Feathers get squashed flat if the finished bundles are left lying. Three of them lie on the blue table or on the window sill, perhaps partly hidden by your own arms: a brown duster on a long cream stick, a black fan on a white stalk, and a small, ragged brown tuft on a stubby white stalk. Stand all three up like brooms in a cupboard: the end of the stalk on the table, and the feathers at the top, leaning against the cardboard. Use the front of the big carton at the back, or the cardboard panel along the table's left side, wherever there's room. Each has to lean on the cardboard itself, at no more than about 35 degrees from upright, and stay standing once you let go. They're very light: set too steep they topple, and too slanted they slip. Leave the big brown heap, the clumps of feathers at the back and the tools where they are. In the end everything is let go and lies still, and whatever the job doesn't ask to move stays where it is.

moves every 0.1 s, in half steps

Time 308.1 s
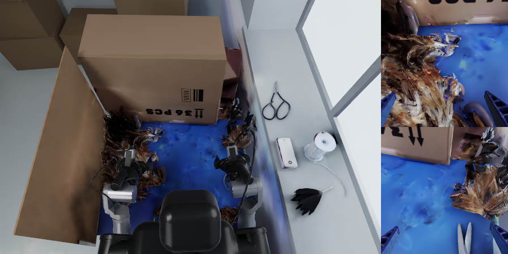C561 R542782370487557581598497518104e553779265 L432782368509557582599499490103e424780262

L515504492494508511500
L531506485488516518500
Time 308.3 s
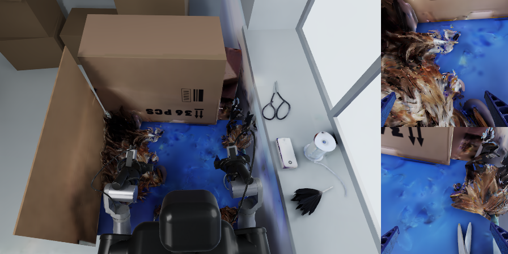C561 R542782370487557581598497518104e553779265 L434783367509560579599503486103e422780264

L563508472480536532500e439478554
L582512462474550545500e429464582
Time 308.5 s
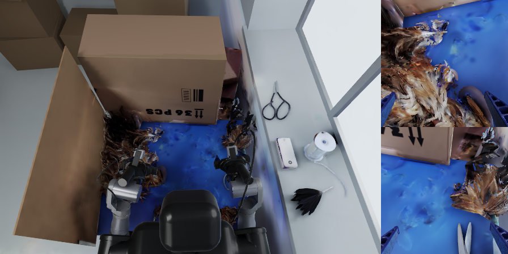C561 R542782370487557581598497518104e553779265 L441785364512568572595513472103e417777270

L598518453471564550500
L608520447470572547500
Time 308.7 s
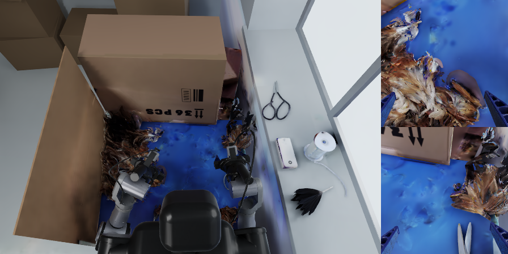C561 R542782370487557581598497518104e553779265 L452787358516578561582524448103e412772280

L607526442468576542491e439408626
L601530439470578538491e461400622
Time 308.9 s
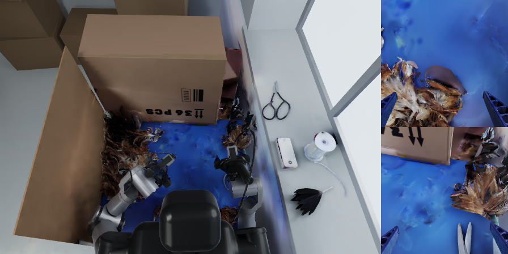C561 R542782370487557581598497518104e553779265 L464790351520587546560526424098e408764292

L600532438474582531483
L607534433476586523487
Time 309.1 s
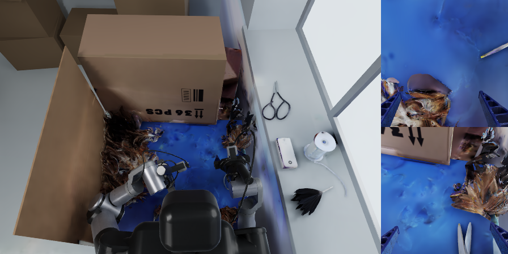C561 R542782370487557581598497518104e553779265 L474793344522593531531523408087e410758301

L608538426477584513478
L606542421476582507484e547466548
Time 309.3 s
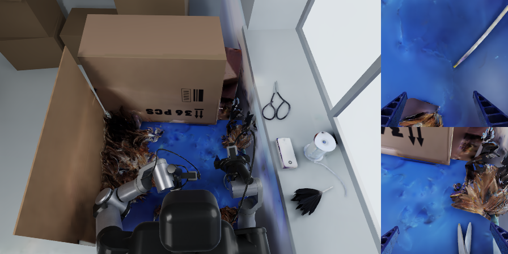C561 R542782370487557581598497518104e553779265 L486797335526595515500515401073e416756305

L601542423479578500474e539466542
L591542429484574496482
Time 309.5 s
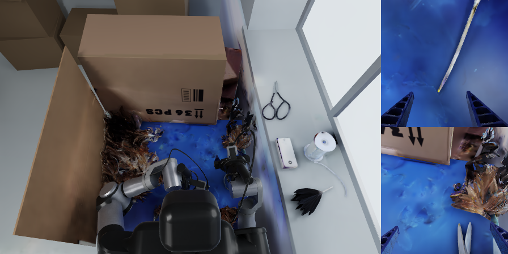C561 R542782370487557581598497518104e553779265 L496802327529596500471509405058e420753309

L575538436486558492478
L563532447489546492487
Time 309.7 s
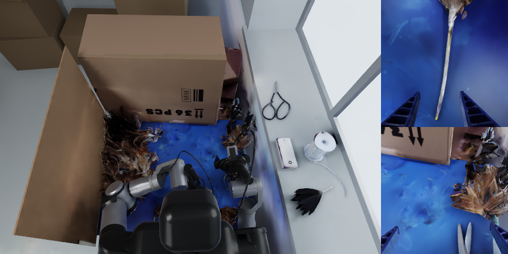C561 R542782370487557581598497518104e553779265 L504805321531595490453506412044e425753310

L541522466492532493488e519484515
L528514477496520495495e509478516
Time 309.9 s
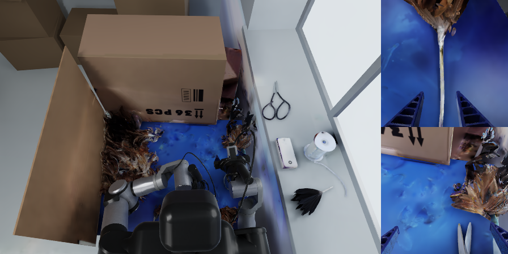C561 R542782370487557581598497518104e553779265 L508807317532593484444505417038e427753311

L506508497500508500500
L501504498
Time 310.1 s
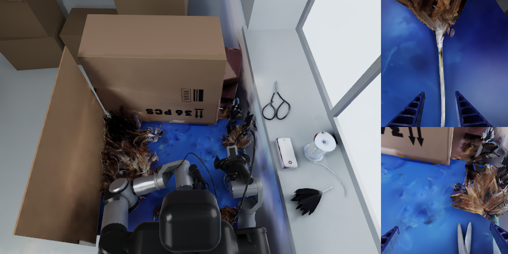C561 R542782370487557581598497518104e553779265 L509808317532593483442505418037e427751312

hold
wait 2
L506514497
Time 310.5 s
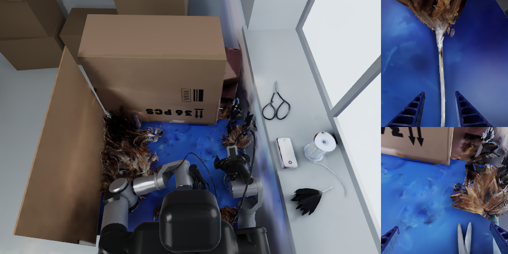C561 R542782370487557581598497518104e553779265 L509808317532593483442505418037e427752312

L513530493500498500500
L519552485500494500500
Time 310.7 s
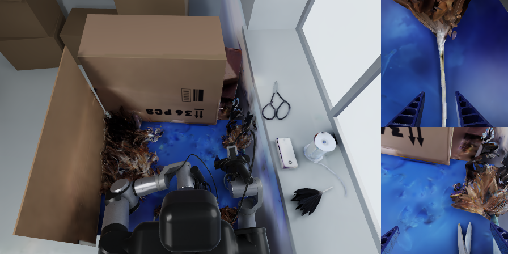C561 R542782370487557581598497518104e553779265 L510810316532593483443505418037e428752311

L524566481498492499500
L521564482
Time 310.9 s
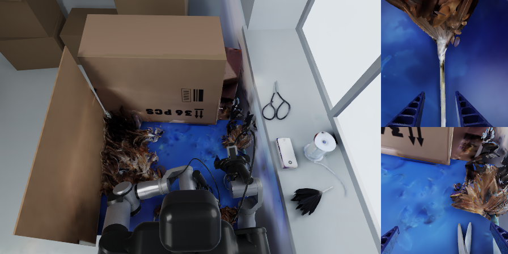C561 R542782370487557581598497518104e553779265 L513818314533593484445505417037e430756309

L516554488e513510493
L511538492e509500500
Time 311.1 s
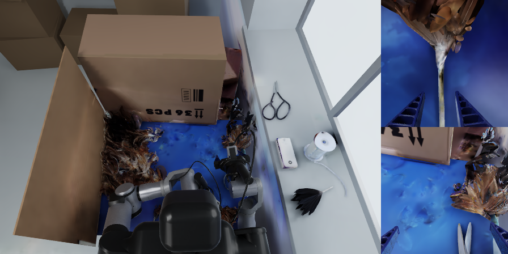C561 R542782370487557581598497518104e553779265 L515822313533593484445505416037e431757308

L506528494
L504514497
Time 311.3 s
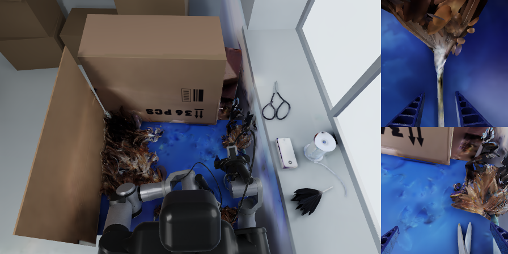C561 R542782370487557581598497518104e553779265 L515825313533593484445505416037e431757308

L501506498
hold
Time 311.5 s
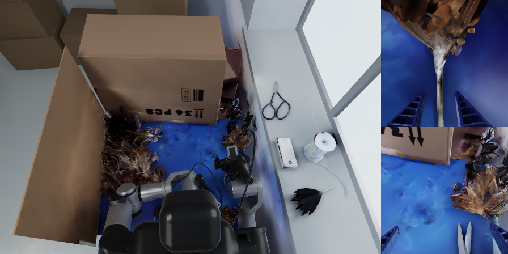C561 R542782370487557581598497518104e553779265 L515826313533593484445505416037e432757308

hold
L500500500500500500494
L500500500500500500494
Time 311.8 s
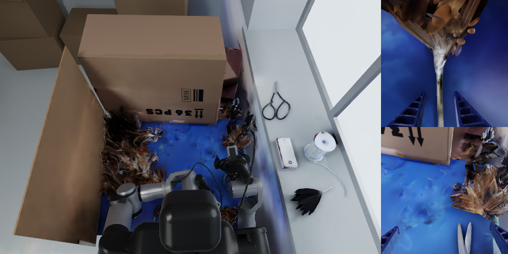C561 R542782370487557581598497518104e553779265 L515826313533593484445505416033e432757308

L500500500500500500488
L500500500500500500488
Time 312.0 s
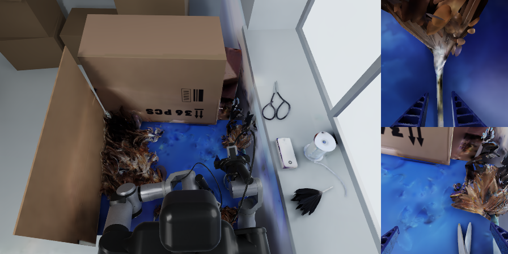C561 R542782370487557581598497518104e553779265 L515826313533593484445505416025e432757308

L500500500500500500488
L500500500500500500488
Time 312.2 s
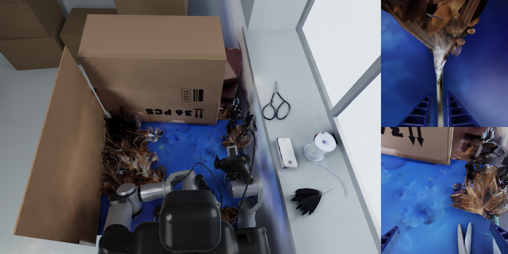C561 R542782370487557581598497518104e553779265 L516826313533593484445505416019e432757308

L500500500500500500490
L500500500500500500492
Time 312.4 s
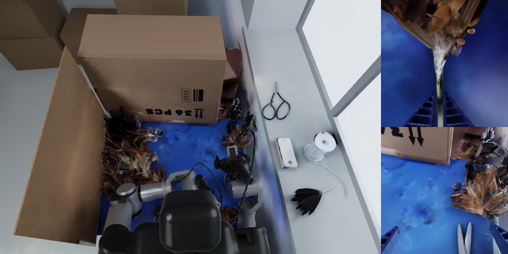C561 R542782370487557581598497518104e553779265 L516826313533593484445505416008e432757308

L500500500500500500494
L500500500500500500495
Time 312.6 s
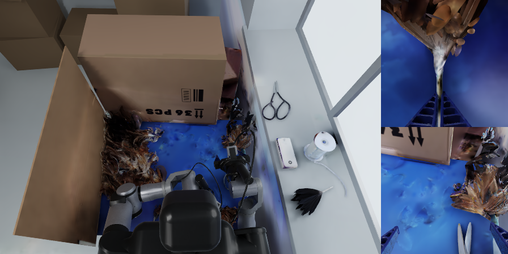C561 R542782370487557581598497518104e553779265 L516826313533593484445505416005e432757308

L500500500500500500495
L500500500500500500495
L500500500500500500495
L493484505500500500504
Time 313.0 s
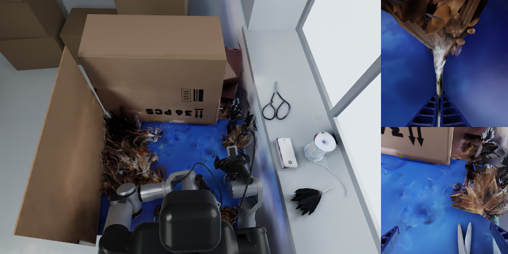C561 R542782370487557581598497518104e553779265 L515825313533593484445504416005e431757308

L487468511
L481450519
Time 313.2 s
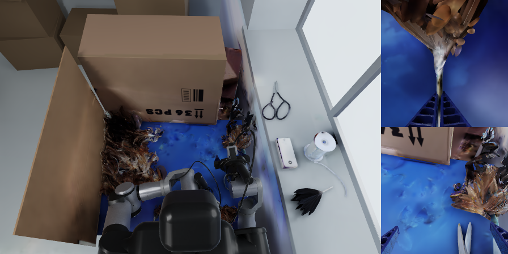C561 R542782370487557581598497518104e553779265 L514822314533593483445504416005e430756309

L480440521
L483452518
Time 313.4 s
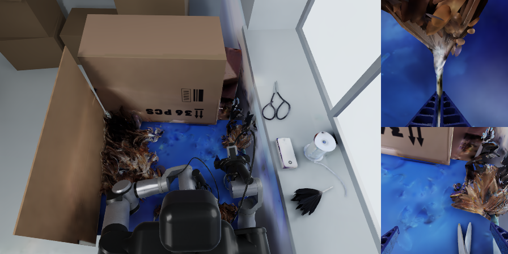C561 R542782370487557581598497518104e553779265 L512816316533593483445504416005e428754310

L489466512
L493484505
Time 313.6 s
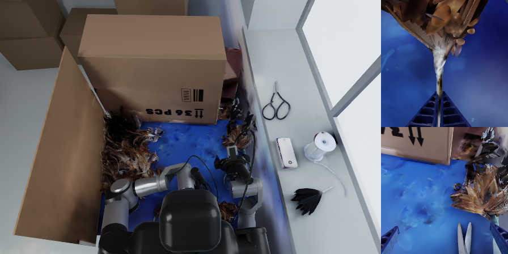C561 R542782370487557581598497518104e553779265 L511814316533593484445504416005e427752311

L498494504
hold
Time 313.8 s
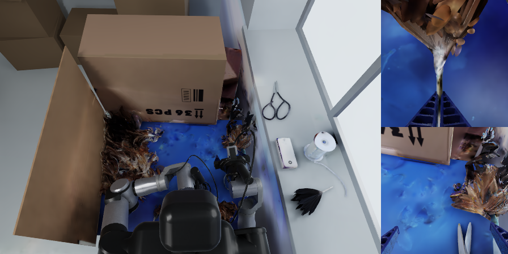C561 R542782370487557581598497518104e553779265 L511813317533593484445505416005e427752311

hold
L486492513505492507500
L472486526510486515500
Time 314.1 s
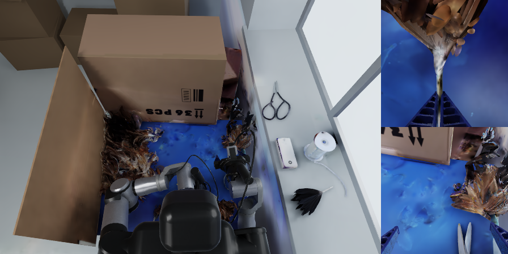C561 R542782370487557581598497518104e553779265 L509813318530594487449504414005e427751312

L449474548522476523500
L430466562527466530500
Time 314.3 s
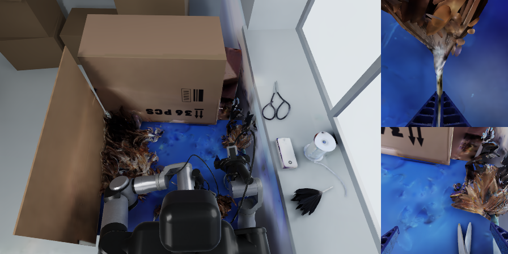C561 R542782370487557581598497518104e553779265 L503810324522598497458507409005e427748314

L419458574535460532500
L413454580542454532500
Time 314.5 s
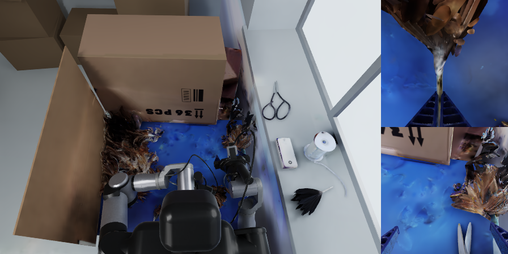C561 R542782370487557581598497518104e553779265 L496807330512599509468512406005e427745316

L411454581546454529500e495434529
L411454581548454526500e497430530
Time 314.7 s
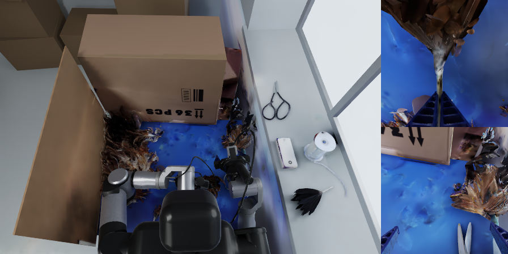C561 R542782370487557581598497518104e553779265 L485801340495595530488529405005e427739319

L411452593556454519500
L417454594558452511500
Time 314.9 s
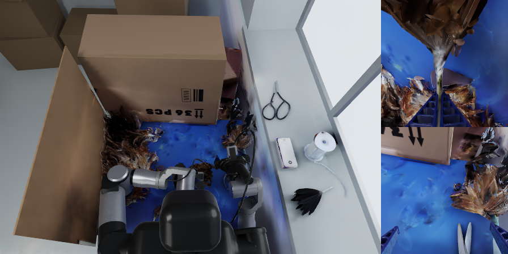C561 R542782370487557581598497518104e553779265 L476796350484587547502548412005e426734321

L426460599561452497500
L436460611567452486500
